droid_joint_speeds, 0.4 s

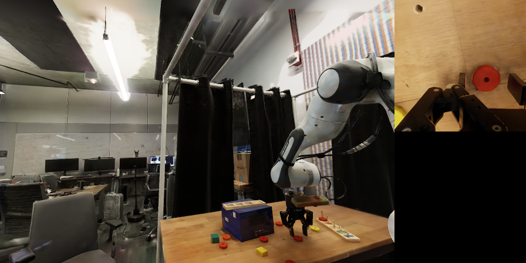R joints -22 7 -1 -136 0 144 -4, 466 -194 26, 0 0 -100, 34 94 0, 52. Camera -63 498 392, 91 -40 14, -39 -92 -4

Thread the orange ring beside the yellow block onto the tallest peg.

[0.00, 0.04, 0.00, -0.01, 0.00, 0.04, 0.00, 0.38]
